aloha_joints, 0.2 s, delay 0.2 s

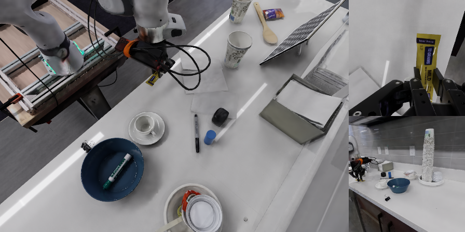R joints 19 -2 2 -143 0 141 -78, 430 167 69, -1 0 -100, -99 -17 1, 22. Camera 773 -127 605, -30 34 -89, 74 67 0
[0.333, -0.040, 0.039, -2.503, -0.007, 2.453, -1.361, 0.25]

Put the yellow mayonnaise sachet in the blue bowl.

[0.243, -0.101, -0.034, -2.414, -0.015, 2.306, -1.519, 0.00]
